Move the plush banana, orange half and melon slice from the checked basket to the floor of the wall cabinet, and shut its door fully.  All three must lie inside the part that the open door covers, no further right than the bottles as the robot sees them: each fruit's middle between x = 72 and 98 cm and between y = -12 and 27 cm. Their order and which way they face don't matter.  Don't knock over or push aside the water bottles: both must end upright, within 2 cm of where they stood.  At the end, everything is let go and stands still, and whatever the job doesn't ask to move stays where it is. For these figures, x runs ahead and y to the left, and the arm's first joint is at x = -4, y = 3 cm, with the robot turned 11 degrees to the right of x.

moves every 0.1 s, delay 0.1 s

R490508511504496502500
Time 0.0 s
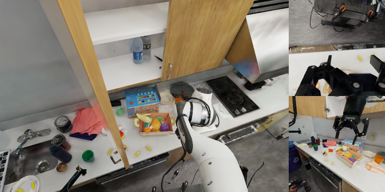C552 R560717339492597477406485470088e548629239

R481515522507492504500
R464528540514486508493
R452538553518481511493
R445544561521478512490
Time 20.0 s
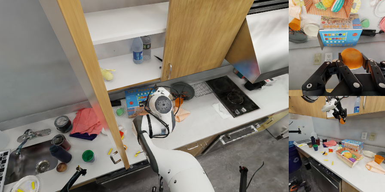C552 R505685385486577562402499479046e539629231

R494411517504495501490
R490418531504495501490
R486425546504495501490
R480450567502495501490
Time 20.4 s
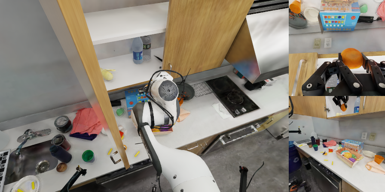C552 R504658390483572568403500476046e539629232

R476472585501496500490
R474496594500497499490
R474511597499497498490
R476521587
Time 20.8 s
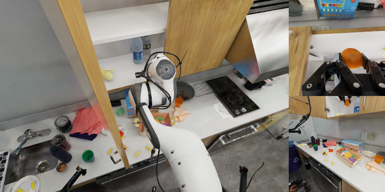C552 R498648409480569570404500473046e538631250

R479525575
R485528554
R490529536
R494524521
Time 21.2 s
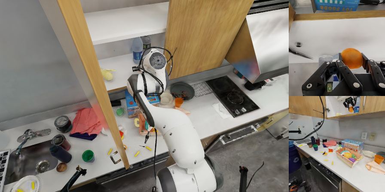C552 R493658429479570568404499471046e536639271

R497517513
R498508507
R499502504
R499499503502502499527
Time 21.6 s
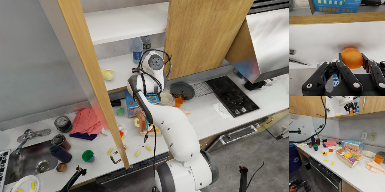C552 R492664433478571567404499471046e535642276

R500499502502502499527
R500500502501501499527
R500501501501501499520
R501501501500501500512
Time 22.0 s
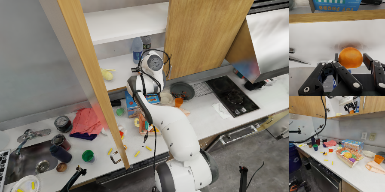C552 R491663433479570568404500471065e535642276

hold
hold
hold
hold
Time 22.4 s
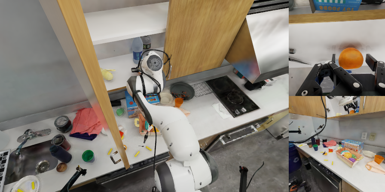C552 R491664433480570569404500472073e535642276

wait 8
R503494487
R507488475
R514478452
R520470430499501500500
R525469412497502500500
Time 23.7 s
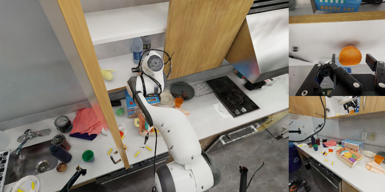C552 R493660429480569570404500473073e536639271

R528473401496503500500
R530500399493505500500
R530525400490508500500
R525559418488510500500
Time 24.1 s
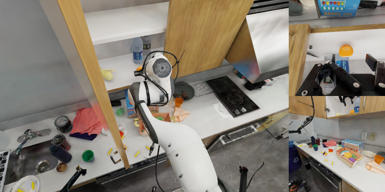C552 R499650408483569570403500476073e538631251

R520581436487512500500
R515594456488513500494
R512597472490513499494
R509596481491513499494
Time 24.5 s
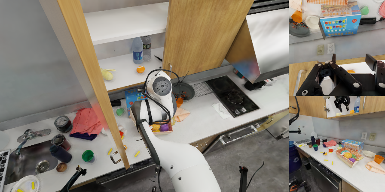C552 R504670391489578562401496488069e539629236

R509593485491513499500
R507591490491513499500
R506589494492513499500
R505589499492512499500
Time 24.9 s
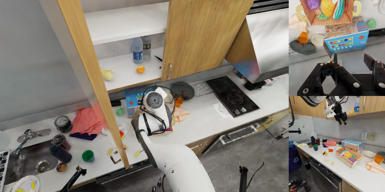C552 R506698387497584555400496501065e538629239

R503590502492512499500
R502590507491512500495
R500589512491512500495
R497588519492512501500
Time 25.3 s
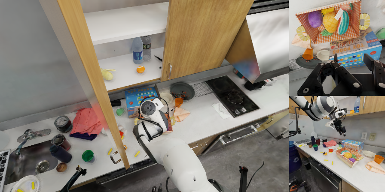C552 R507725386505588547401498514062e538631250

R494586527492512501500
R492578531493511501500
R491571534493510501500
R491555530495507501500
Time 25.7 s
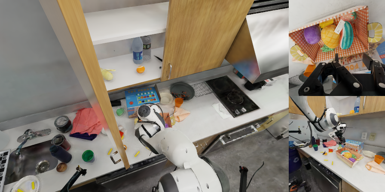C552 R506750390510592538403499526060e537637268

R493542526496506500500
R496523519498504499500
R498509513
R500501508
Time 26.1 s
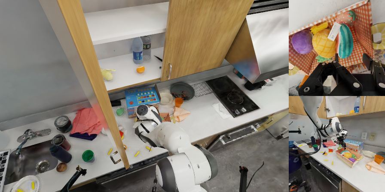C552 R504764396510593534405499531060e536644280

R501497504
R502497502
R502498501
hold
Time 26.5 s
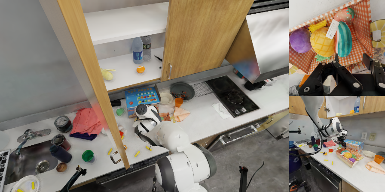C552 R504764397511593535405499532060e536645281

hold
hold
hold
hold
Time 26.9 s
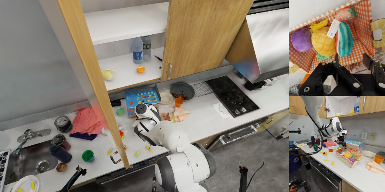C552 R504763397512593534405501532060e536645281

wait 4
R502508503500498501500
R505515505500497501500
R505523506500497501500
R505527507500497501500
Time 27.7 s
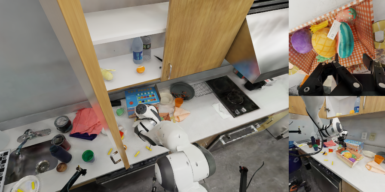C552 R505765397513594533405501532060e536646282

R502528507501497501500
R500527506501497502500
R497525505502498502500
R495522505502499502500
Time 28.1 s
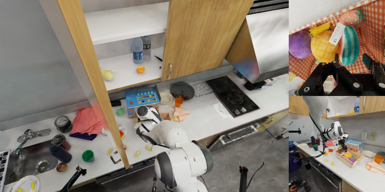C552 R507774398512594532405502530060e536649286

R494518505502499502500
R494516505
R495513505
R496510504
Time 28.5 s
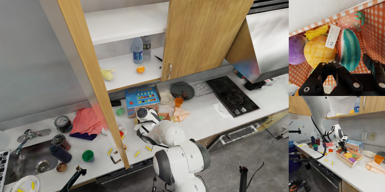C552 R506779398512594532405502530060e535652289

R497506504
R497503504
R498501504502499502460
R498500503502499502460
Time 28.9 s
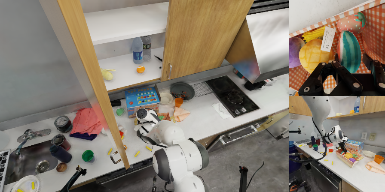C552 R505781398512594532405502530059e535653290

R498500503502499502460
R498500503502499502460
R498500502502500501460
R499500500501500501460
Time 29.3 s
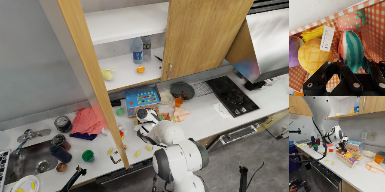C552 R505781399511594533404501530042e535654290

R499500499501500501460
hold
R500500498
R500500497
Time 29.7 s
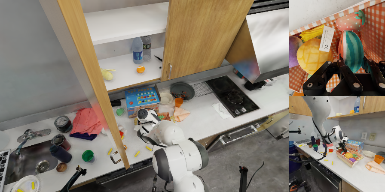C552 R505781400510593534404500529042e534654291

R500500498
R501500498
R501499498
R501499498
R501499498
hold
hold
hold
R501498499
R501498499
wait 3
